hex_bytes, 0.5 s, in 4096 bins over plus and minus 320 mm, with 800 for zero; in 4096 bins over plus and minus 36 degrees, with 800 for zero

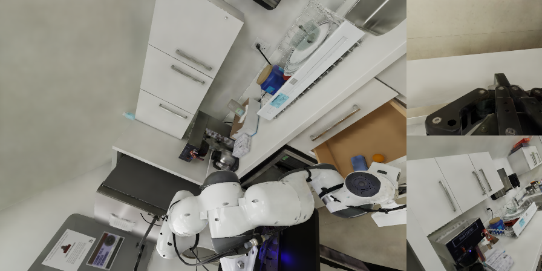R -61 834 509, -2 92 38, -89 -19 42, 0. Camera 544, -31 16 94, 45 89 0

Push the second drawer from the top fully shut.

55080691D93C66A76FFEB
